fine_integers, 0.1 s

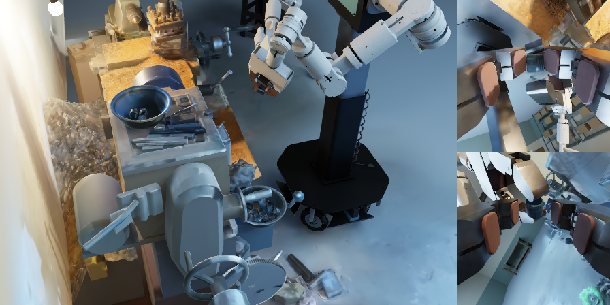R 476 185 1042, 29 95 8, 46 -6 -89, 62. L 488 197 1038, -14 -60 -79, 58 -69 43, 26. Base. Head 0 35. Camera 1120 1802 2258, -22 -71 -67, -96 29 0
47632,18460,104165,-15117,-1343,-6171,6243,48756,19662,103836,24260,7239,-4305,2645,0,0,0,2,6114

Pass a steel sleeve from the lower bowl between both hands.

47695,18711,104152,-15110,-1342,-6170,6100,48743,19663,103836,24260,7235,-4304,2606,0,1,1,0,6092
